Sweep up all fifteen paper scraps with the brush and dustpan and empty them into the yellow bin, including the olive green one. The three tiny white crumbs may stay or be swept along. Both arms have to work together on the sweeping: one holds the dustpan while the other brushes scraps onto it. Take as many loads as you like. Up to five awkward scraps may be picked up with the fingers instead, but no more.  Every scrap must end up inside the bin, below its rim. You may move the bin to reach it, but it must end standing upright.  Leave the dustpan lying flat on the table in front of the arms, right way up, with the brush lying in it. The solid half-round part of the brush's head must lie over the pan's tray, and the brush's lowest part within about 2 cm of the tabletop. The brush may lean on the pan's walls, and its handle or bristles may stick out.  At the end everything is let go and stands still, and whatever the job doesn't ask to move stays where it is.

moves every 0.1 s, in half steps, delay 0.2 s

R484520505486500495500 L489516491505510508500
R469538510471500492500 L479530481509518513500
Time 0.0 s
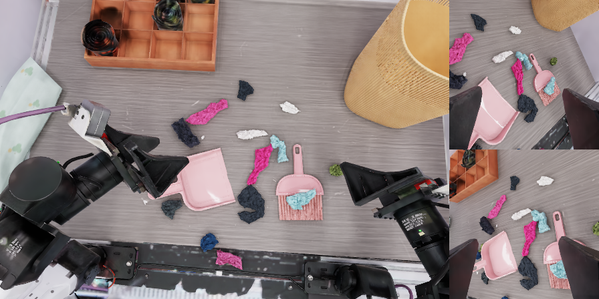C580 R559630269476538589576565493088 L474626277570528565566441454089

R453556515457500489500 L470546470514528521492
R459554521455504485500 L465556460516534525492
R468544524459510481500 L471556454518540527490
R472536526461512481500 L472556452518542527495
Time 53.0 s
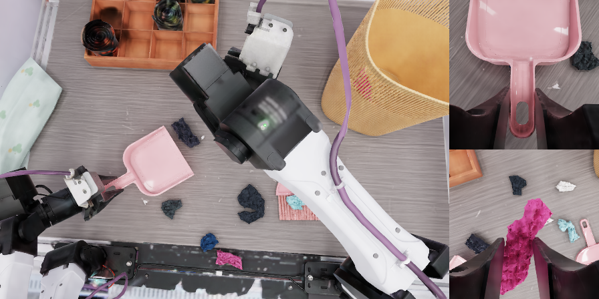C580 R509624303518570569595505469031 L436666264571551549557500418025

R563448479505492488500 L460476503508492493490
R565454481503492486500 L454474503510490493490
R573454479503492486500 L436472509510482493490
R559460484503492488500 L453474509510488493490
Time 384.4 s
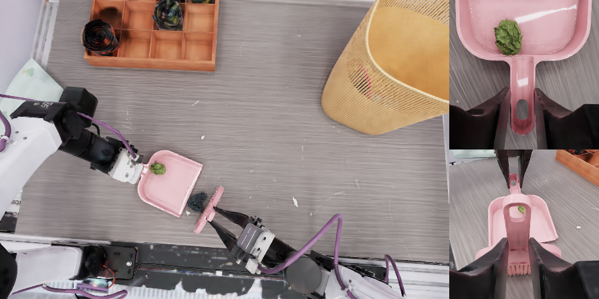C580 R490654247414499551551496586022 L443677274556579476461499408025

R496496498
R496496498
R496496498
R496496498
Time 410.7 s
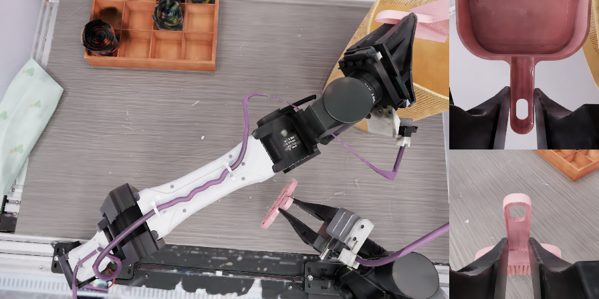C580 R525636253420515558558496582022 L565596317577493564477590537025

L498496500466506468490
L500496498429510439490
L500496498397514413490
L498494500380516398490
L500502496387516408490
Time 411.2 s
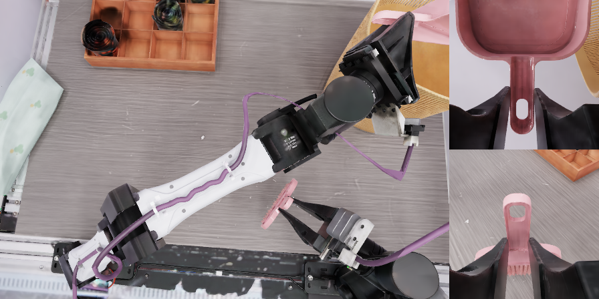C580 R525636253420515558558496582022 L564595318577492564496598517025

L504514496398516421490
L485510483418512442490
L466494468433508457490
L458486467450506474490
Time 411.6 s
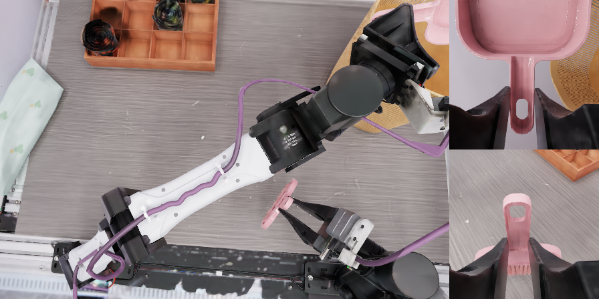C580 R525636253420515558558496582022 L564593317576490564536588470025

L434450453458506475490
L418418444462504471490
L424424449470504474490
L422434447468506476490
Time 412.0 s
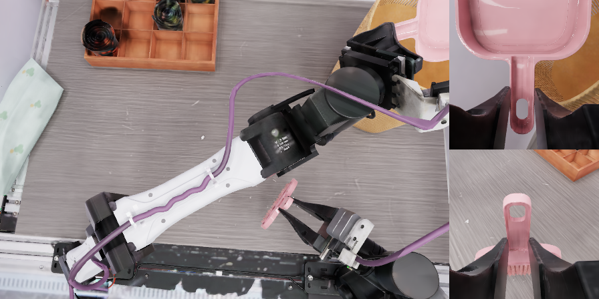C580 R525636253420515558558496582022 L559596313577500564543574449025

L422456447464506479490
L435488455465508486490
L428494453461508489490
L424492447459510489490
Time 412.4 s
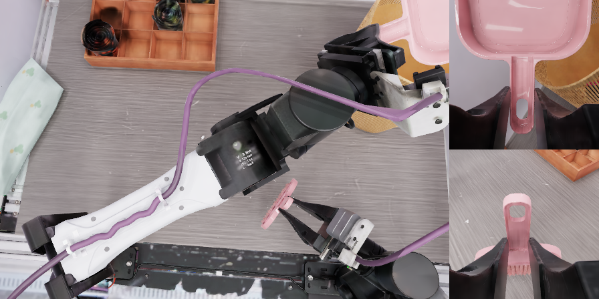C580 R525636253420515558558496582022 L548588306578501563549561438025

L432496453465510492490
L428498447462510495490
L426504443460512495490
L438516450464512499490
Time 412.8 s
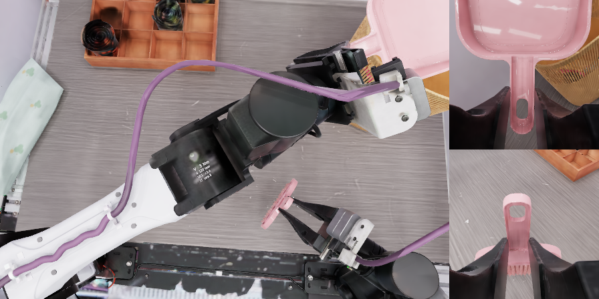C580 R525636253420515558558496582022 L539587300579508561551547428025

L434532449462514505490
L432536449460514507490
L442540452465514509490
L439552458467514510490
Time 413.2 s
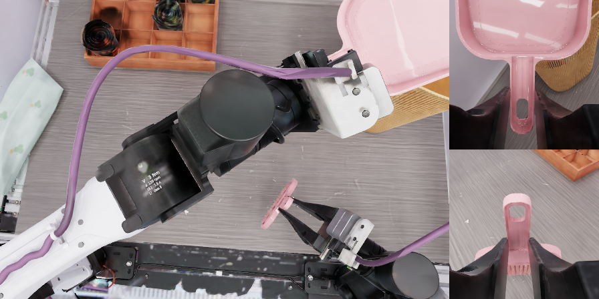C580 R525636253420515558558496582022 L530589294582517555548534419025

L437562460469516512490
L435574463469518516490
L434580471471518518490
L440580472475520518490
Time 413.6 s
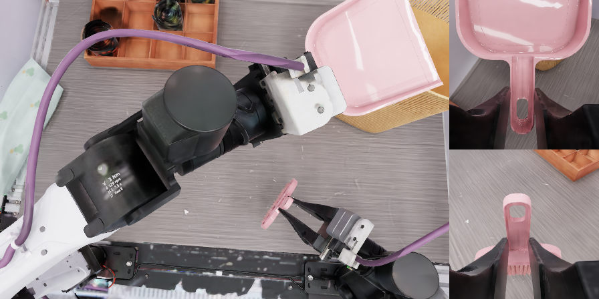C580 R525636253420515558558496582022 L521597291582530548543523413025

L442584474479520520490
L460562475485518515490
L462560477489520515490
L461562481493520517490
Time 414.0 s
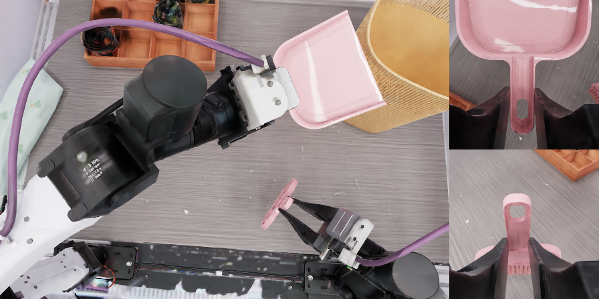C580 R525636253420515558558496582022 L512609291581543540538515409025

L451578485493522519490
L459560485495518516490
L459560483495520516490
L460560479495522516490
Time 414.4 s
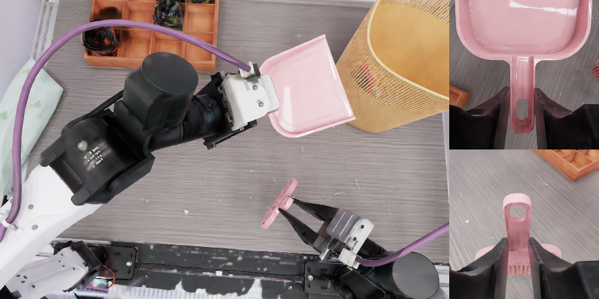C580 R525636253420515558558496582022 L507619291579551534532512406025

L453576481493522519490
L459564481495518516490
L460564477495520516490
L460566475495522516490
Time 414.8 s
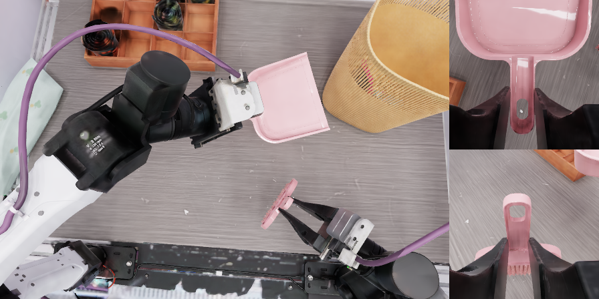C580 R525636253420515558558496582022 L501629291576559529527512404025

L452580473491524519490
L458564475493520515490
L460566471491522517490
L462572467491522517490
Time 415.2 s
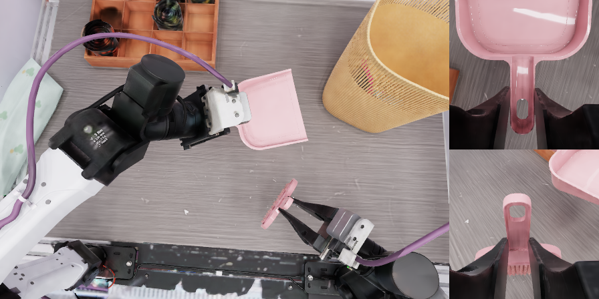C580 R525636253420515558558496582022 L495638291572565523521511403025

L453588463489524521490
L462576467489520517490
L459576465489520519490
L459578465489522519490
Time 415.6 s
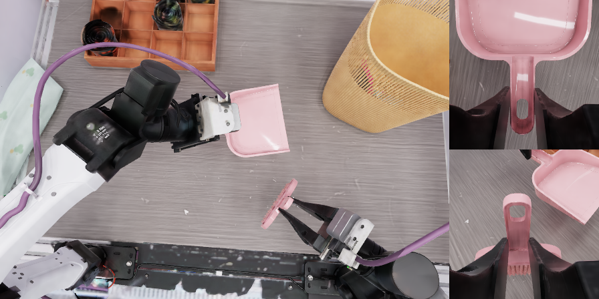C580 R525636253420515558558496582022 L490646289568571518515510402025

L451596461485524521490
L459582463485520519490
L477586458481518517490
L495586452479516514490
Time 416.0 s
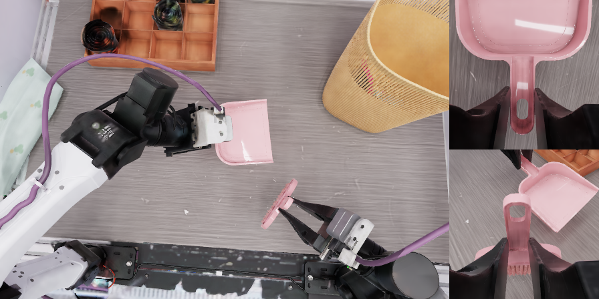C580 R525636253420515558558496582022 L484656287562577513509509401025

L499578454481514511490
R485510511495494488490 L499586460485512509490
R472522524492488474490 L500584470492512503490
R459530537489480463490 L501576480496510500490
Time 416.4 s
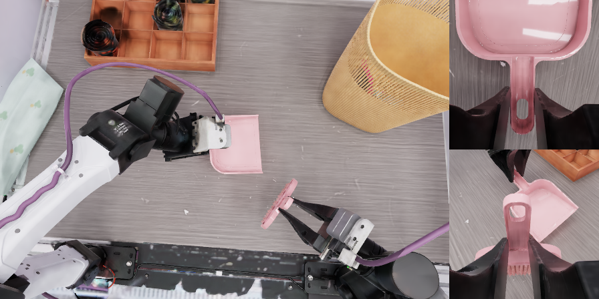C580 R525636253420515558558496582022 L483666284557582505506502400025

R453530540491476459490 L501570484498510500490
R468516524498480470490 L505544488498510498490
R471508516500480474490 L505530490500508498490
R473504512500480476490 L503524486500508498490
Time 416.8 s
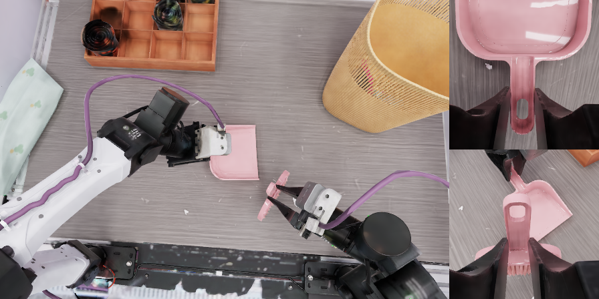C580 R519642260420536549550494586022 L483676283556583503505500400025

R469500514498480474490 L501526482498508498490
R477506510497484480490 L496526478496508500490
R484516503495486480490 L496522478494508500490
R492512499497488482490 L496520478494508500490
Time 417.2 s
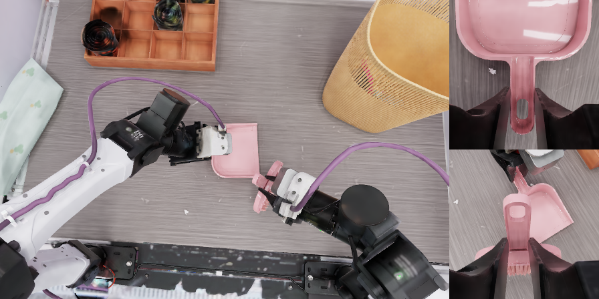C580 R514643264421545542542490590022 L483677284558582505505502400025

R486502503497488484490 L496520476494508500490
R484504505497488484490 L496520476494508502490
R488508501497490484490 L494522474492508503490
R488508501495490484490 L496518478494508502490
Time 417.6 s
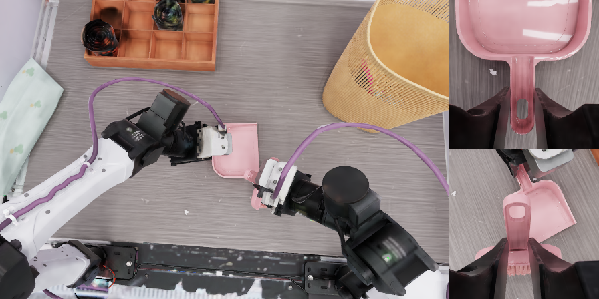C580 R513644265423551538538489592022 L483677284558581505505503400025

R490506499497490486490 L497516480494508502490
R494504496497492490490 L497514482494506502490
R497504492497494492490 L497510488
R499502490498496494490 L495506490
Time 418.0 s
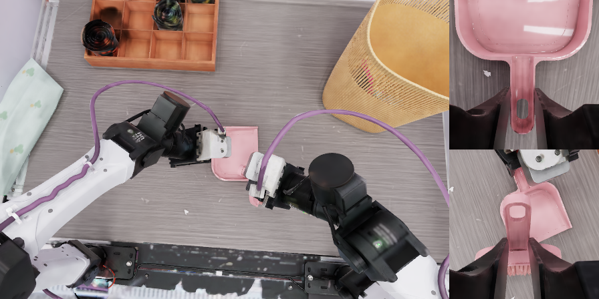C580 R511645267425556535534488593022 L483679282558581503502501400025

R499500490498496496490 L495506490
R497500492 L495506492
R499500490 L496506494
R497498492 L496504496
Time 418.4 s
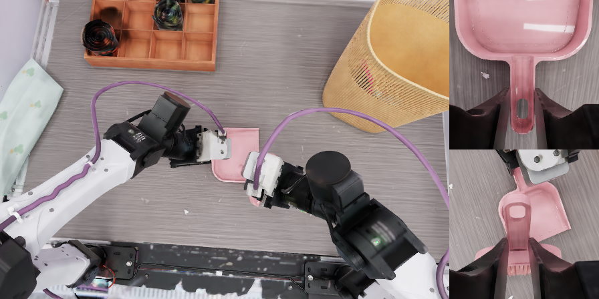C580 R511645267425557534533488593022 L484679282559581502501502400025

R498498494 L494504496
L496504496
L496504496
L496504496
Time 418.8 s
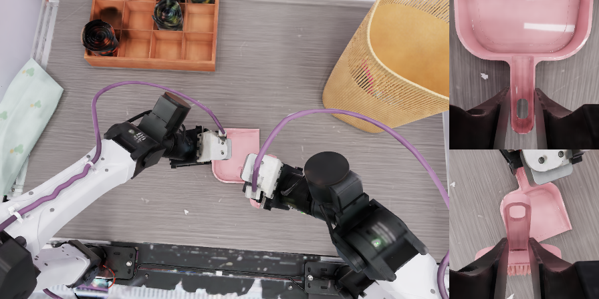C580 R511645266425558533532488594022 L484679282559581502501501400025

L496504496
L496504496
L496504496
L496504496
L496504498
L496502498498498502514
L496502498
L496502498500498502524
L505490510506498496513
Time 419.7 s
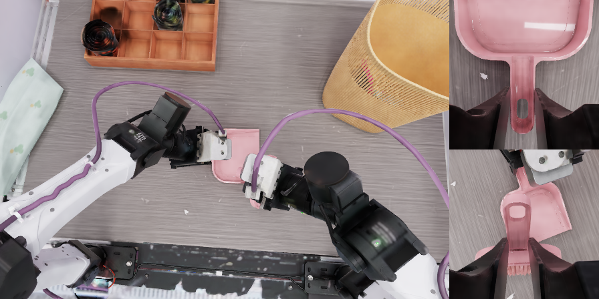C580 R511645266426558533532488594022 L483680280556583499501498400036

L498452522511498491508
L484424523511498489500
L468400522511500489500
L476408524511500489500
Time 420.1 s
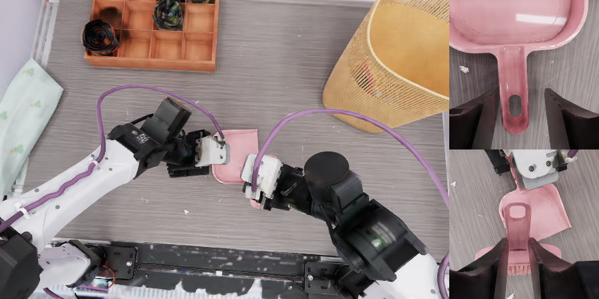C580 R511645266426558533532488594022 L480681278554584497501495400048

L467412518511496487500
L458422505509492487500
L444422500507486487500
R489510511497494490490 L432422497509478485510
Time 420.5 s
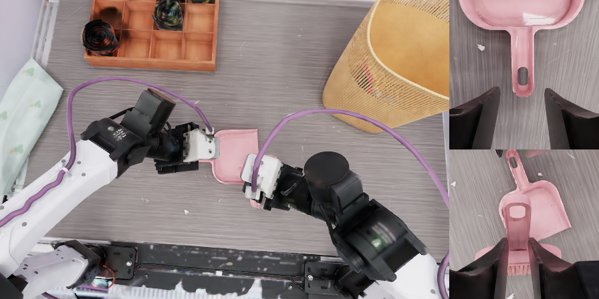C580 R511645266426558533532488594022 L474671280554584501505498400048

R478520522494488478490 L427434489507474485510
R474524526492486474490 L435454485503474486508
R476530526492484469490 L435458485503472486507
R484534523491484465490 L435458487503468486507
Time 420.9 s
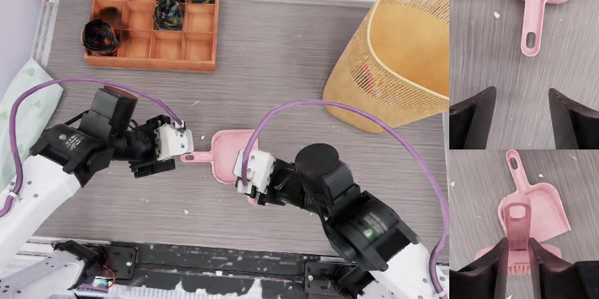C580 R507647269427563527527489596022 L461662279555582513519502402058

R487532521494484466490 L441460488503470486505
R487536521491484465490 L437454489503468484507
R491540519491484461490 L437456487503468484506
R493534517491484463490 L441460486503470484505
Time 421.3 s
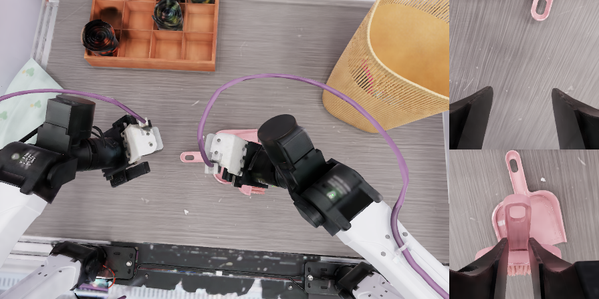C580 R501650274434573519517490598022 L450657278554581523535503407066

R493536517489484461490 L439460484503470484507
R499540514489484459490 L439458484505470484507
R501536512489484461490 L443462486505472486505
R503538510489484461490 L441458486507472485507
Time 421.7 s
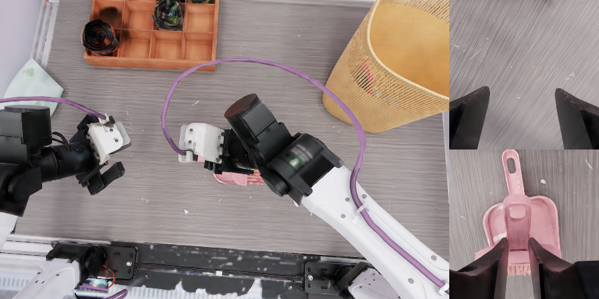C580 R496654279444582511508491599022 L438653276551579534553502415076

R508536505487486461490 L445454490509476487506
R510530503487486463490 L445452494511478487500
R518522497490490471490 L466454500513488491500
R527516486492494476490 L476454504515492491506
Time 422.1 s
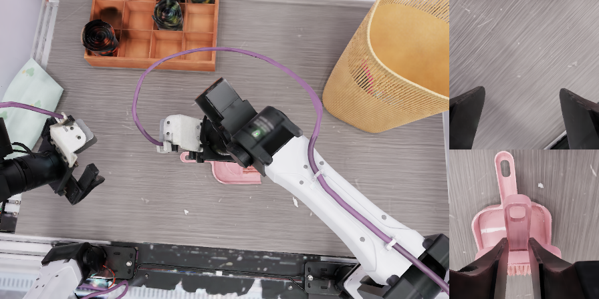C580 R491658284455589505499494600022 L426651273546578542569498428082

R533510480493498482490 L480456505516494493506
R529504484495498486490 L478454508518494493505
R523502488497500490490 L477454510518494495500
R521502488497500490490 L483458511518496495500
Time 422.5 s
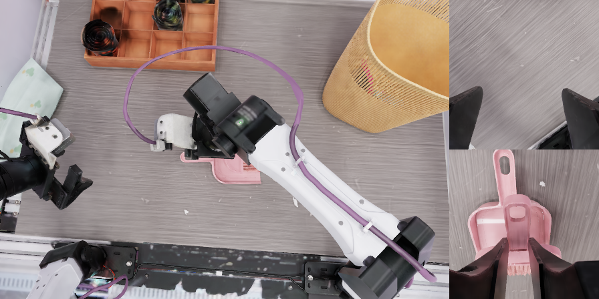C580 R492660283460592502496497600022 L421648271544577545575496434087

R517502491497500492490 L487460513518498495500
R514500493498500494490 L489462513516498495500
R508498495 L487462513516498497500
R504498498 L487462515516498497500
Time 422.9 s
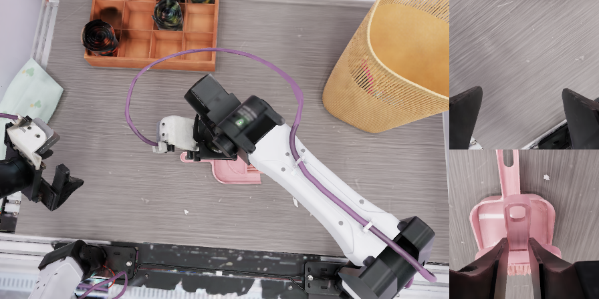C580 R494661282463593500496498600022 L418647271543576548578496437088

L491466515516500497500
R498496502 L495470516516502497500
R498496502 L501470516516504497500
R498496502 L501470518516504497500
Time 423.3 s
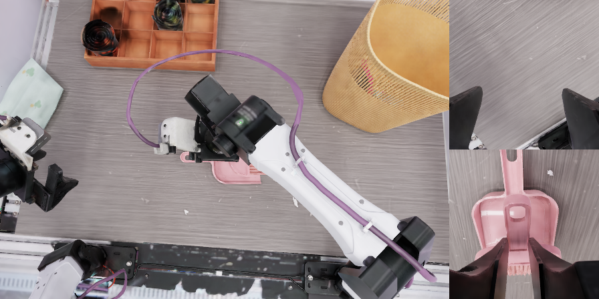C580 R495661282464593500496499600022 L416645271542576550579496439088

R498496502 L501472518516504497500
R498496502 L501472518516504497500
R498496502 L501474516514502499500
R498496502 L501482512510502499500
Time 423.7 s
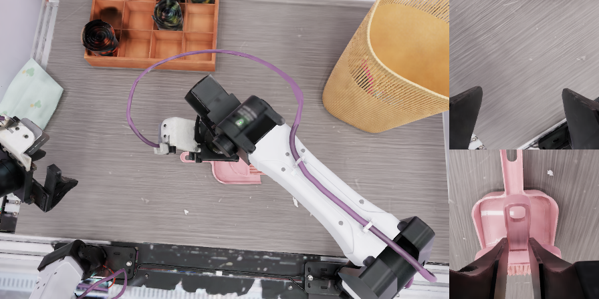C580 R495661282464593500496499600022 L416644271543574552579497439088

R498496502 L500490506
R498496502 L500496502
R498496500
R498496500
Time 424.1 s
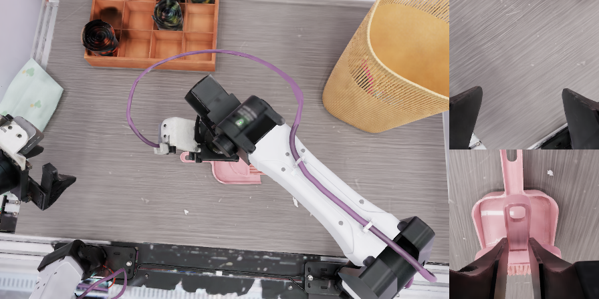C580 R495661282464593500496499600022 L416642272544572553578498438088

hold
hold
hold
hold
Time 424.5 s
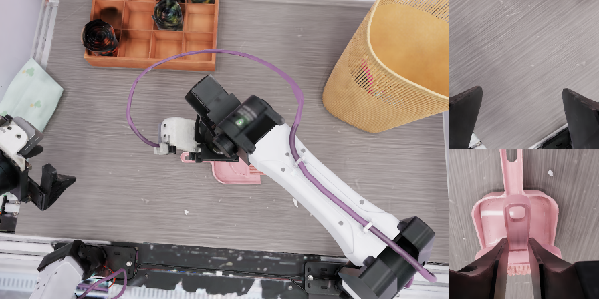C580 R495661282464593500496499600022 L416642272544572554578499438088

hold
hold
hold
hold
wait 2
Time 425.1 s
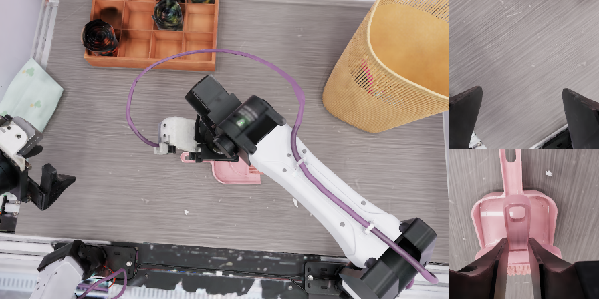C580 R494660282464593501496498600022 L416642273544572554578499438088

R495526492499494492490
R491548487501488484490
R487572487500488476490
R489596491500492468490
R498608498498496466490
R504602504498500466490
R507574508500502476490
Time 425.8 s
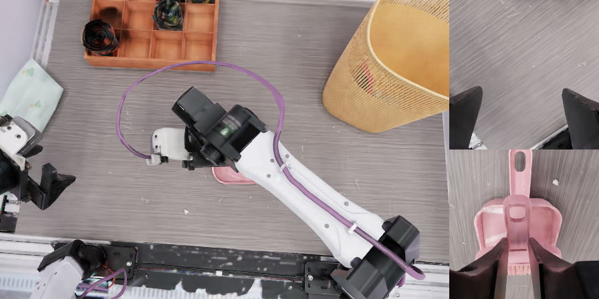C580 R491668279472596499490498599022 L416642273544572554578499438088

R507554508501504482490
R506542506501504488490
R506540504499504490490
R508540499497504490523
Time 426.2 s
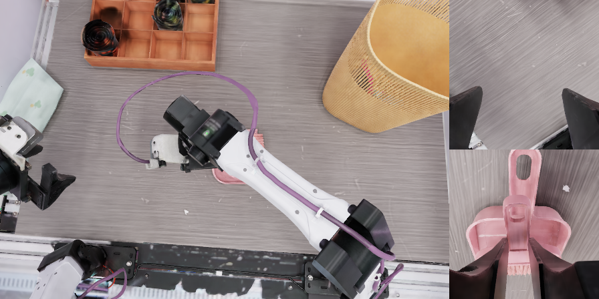C580 R491674280478598500489497599022 L416642273544572554578499438088

R510540495495504488523
R512540493495504488522
R513540491493504486500
R513540491493504488500
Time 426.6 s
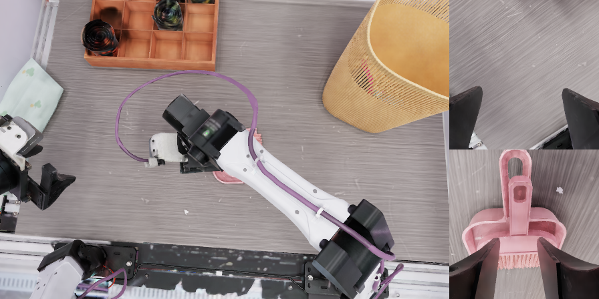C580 R490673281477597502489496599043 L416642273544572554578499438088

R513538491493502488500
R512526493495502492500
R508512493498500494500
R506504494
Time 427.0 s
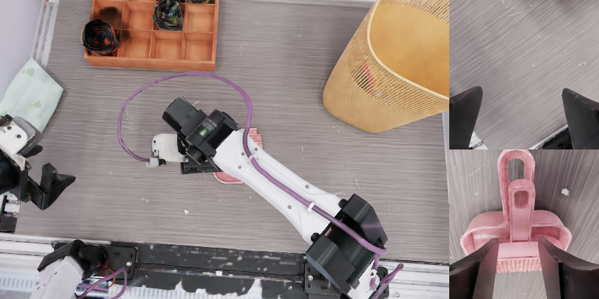C580 R491678281481598500490498599043 L416642272544572554578499438088

R504462494497500512500
R504420494496500526500
R521388478495498536520
R534356467497498546520
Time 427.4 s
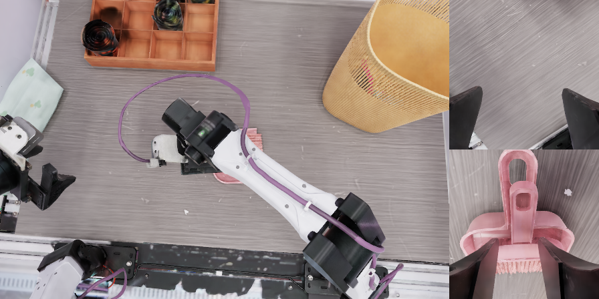C580 R491678280481598499490499600043 L416642272544572554578499438088

R553350452497498546539
R558364440497494544526
R539412451496492532519
R518454467495492520500
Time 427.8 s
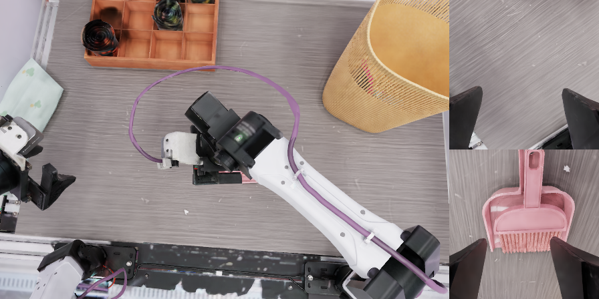C580 R499658275463593500494497600086 L416642272544572554578499438088

R501484484495492512500
R497496492495492508500
R498496494496494506500
R498494496498494506500
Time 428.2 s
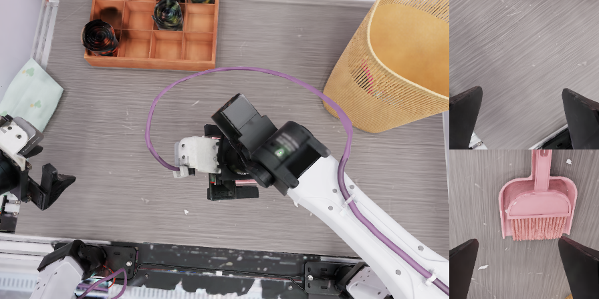C580 R502653271457590499493498600087 L416642272544572554578499438088

R498494496498496506500
R500494498
R500496500
R500494502
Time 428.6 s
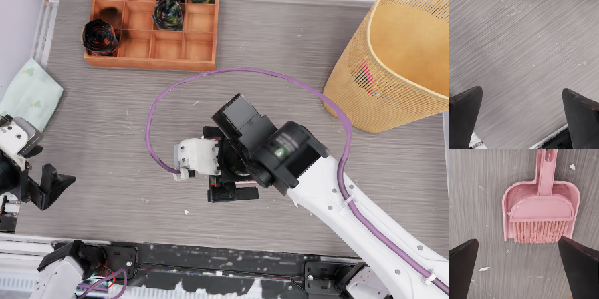C580 R501653271455589496490499600087 L416642272544572554578499438088

R500494500
R500494500
R500494502
R500494502
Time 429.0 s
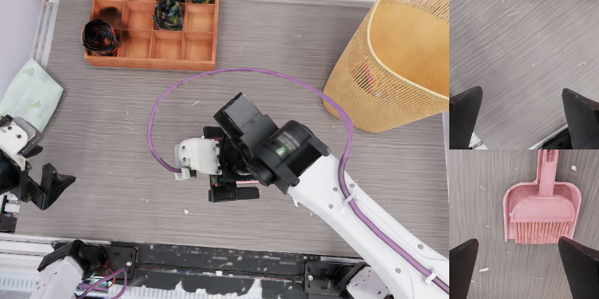C580 R501653270455589496490500600087 L416642272544572554578499438088

R500494502
R500496502
hold
hold
hold
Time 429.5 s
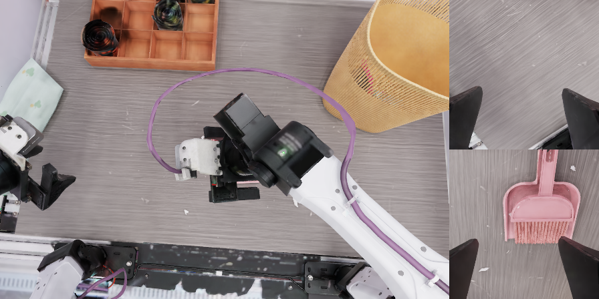C580 R501653270454589496490499599087 L416642272544572554578499438088

hold
hold
hold
hold
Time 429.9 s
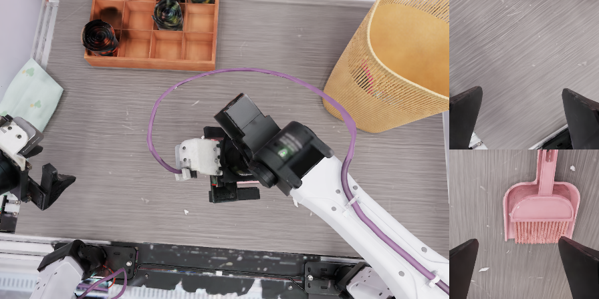C580 R501653270454589496490499599087 L416642272544572554578499438088

hold
hold
hold
hold
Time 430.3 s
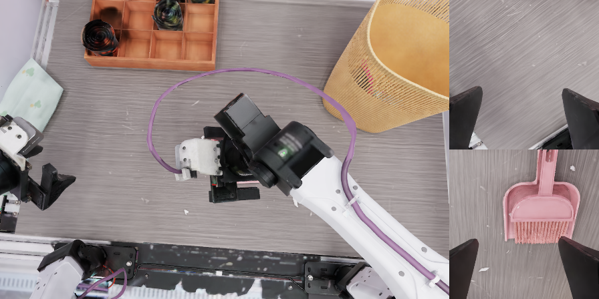C580 R501653270454589496490499599087 L416642272544572554578499438088

hold
hold
hold
hold
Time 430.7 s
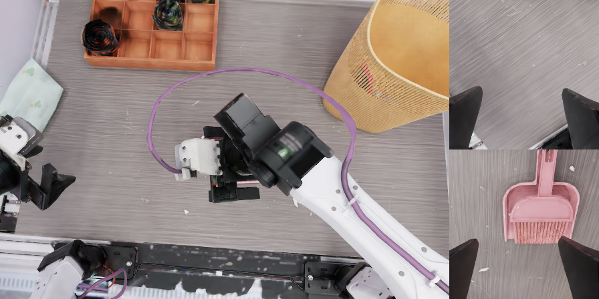C580 R501653271454589497490499599087 L416642272544572554578499438088

done
